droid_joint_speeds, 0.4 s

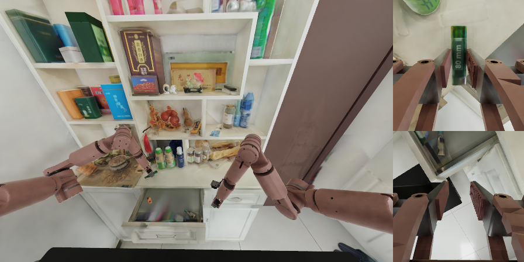R joints -47 99 69 -107 26 128 -3, 347 -82 82, 12 21 -97, 87 -49 0, 30. L joints -132 -66 131 -102 -49 98 -18, 524 298 60, 14 -13 -98, -71 -71 -1, 20. Torso joints 222. Base. Camera 49 -1 623, 88 2 -48, 1 -100 -1

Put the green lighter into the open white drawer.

[0.00, 0.00, 0.00, 0.00, 0.00, 0.00, 0.00, 0.61, 0.23, -0.27, 0.44, -0.64, 0.36, 0.22, -0.76, 1.00, 0.000, 0.000, 0.000, 0.000]
